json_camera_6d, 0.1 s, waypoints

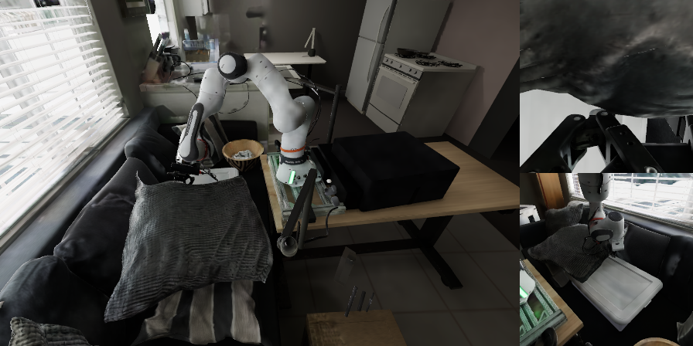R -432 96 1274, -31 91 29, -92 -21 -34, 51. Camera 1078, 0 -81 -59
{"arm": {"position": [-0.432, 0.096, 1.274], "rotation": [0.245, 0.369, -0.897, -0.919, -0.206, -0.336], "gripper": 0.051}}

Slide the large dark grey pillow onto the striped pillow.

{"arm": {"position": [-0.417, 0.107, 1.255], "rotation": [0.253, 0.357, -0.899, -0.926, -0.181, -0.332], "gripper": 0.051}}
